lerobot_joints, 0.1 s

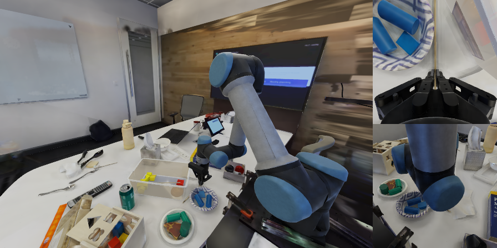R joints -202 -47 133 -176 -90 245, 439 -36 26, 0 0 -100, 100 4 0, 4. Camera 75 534 645, 62 -71 -34, -74 -67 3
{"j1.pos": -202.5, "j2.pos": -47.0, "j3.pos": 132.6, "j4.pos": -175.5, "j5.pos": -90.1, "j6.pos": 245.0, "grip.pos": 4}

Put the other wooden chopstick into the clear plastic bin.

{"j1.pos": -212.4, "j2.pos": -50.6, "j3.pos": 129.6, "j4.pos": -171.3, "j5.pos": -92.3, "j6.pos": 234.7, "grip.pos": 1}
